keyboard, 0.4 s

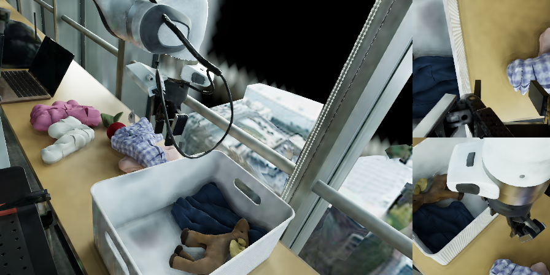R -35 356 600, -2 100 -3, -56 1 83, 59. Camera 554, 11 48 87, 97 -22 0

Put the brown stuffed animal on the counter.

> d26 s50 e9
